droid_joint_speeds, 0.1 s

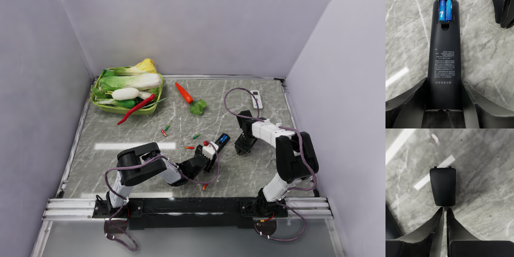R joints 13 95 53 -42 8 52, 264 -240 15, 14 -11 -98, -63 -78 0, 8. L joints -67 116 42 50 -26 -10, 240 -88 18, 73 -59 -34, -63 -78 0, 47. Camera -181 20 953, 52 -3 -85, -1 -100 2

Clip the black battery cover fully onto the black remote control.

[0.04, -0.21, 0.25, -0.46, 0.04, 0.02, 1.00, 0.00, 0.00, 0.00, 0.00, 0.00, 0.00, 0.98]
